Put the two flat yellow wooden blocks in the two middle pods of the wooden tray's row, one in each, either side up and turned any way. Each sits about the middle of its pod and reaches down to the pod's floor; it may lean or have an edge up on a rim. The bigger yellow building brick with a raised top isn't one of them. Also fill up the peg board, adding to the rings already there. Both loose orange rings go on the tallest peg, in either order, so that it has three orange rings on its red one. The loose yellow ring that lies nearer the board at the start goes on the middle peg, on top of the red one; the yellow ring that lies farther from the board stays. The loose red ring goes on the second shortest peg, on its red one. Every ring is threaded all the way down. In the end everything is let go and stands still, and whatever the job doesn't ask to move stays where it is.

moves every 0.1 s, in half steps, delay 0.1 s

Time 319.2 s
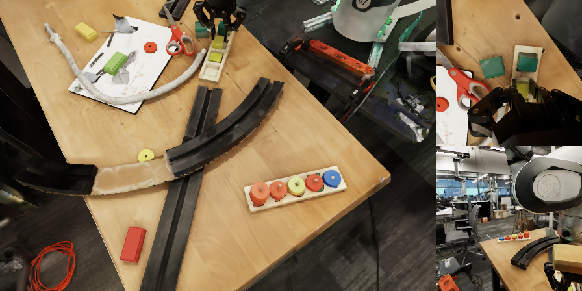C564 R500648405500600502598501478027e571493413

R509496494
R507496495
R508496497
R508496499
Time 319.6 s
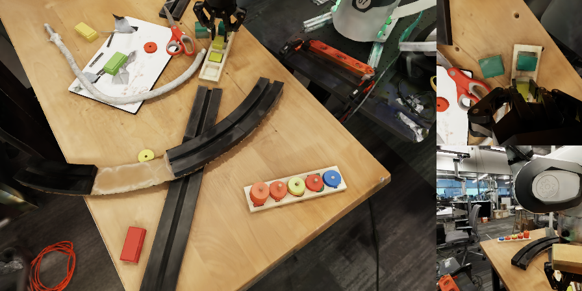C564 R501648404500600501597500477027e571493413

R506496501
R506496501
R506496501
R506496501
R506496501
R506496501
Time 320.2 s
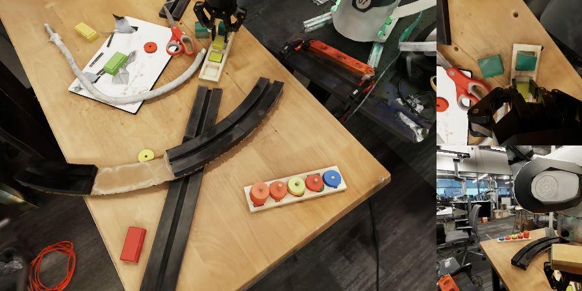C564 R501648404500600501597500476027e571493413

R504496501
R502496502
R498496500
R496496501
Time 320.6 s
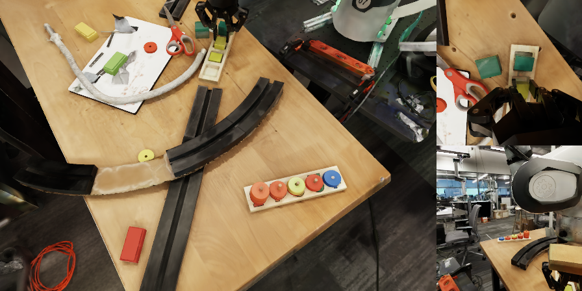C564 R502648404500600501597500476027e572493413

R496496501
R496498501
hold
hold
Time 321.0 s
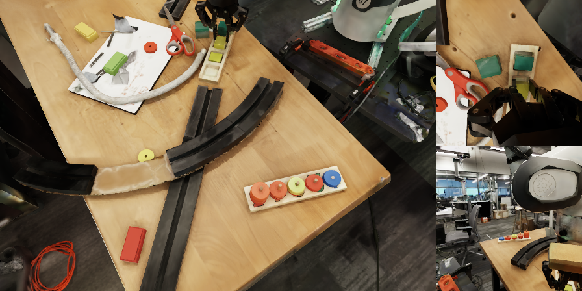C564 R502647404500600501597500476027e572492413

hold
R498504500
R498508502
R498512502
R498516500
R498516500
R498516500
R498516500
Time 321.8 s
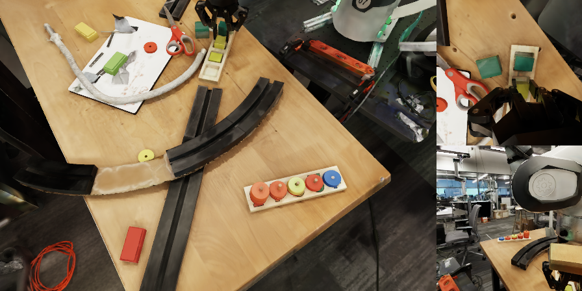C564 R502647404500600500597500477027e572492414

R498516498
R498516498
R496514499
R494512499
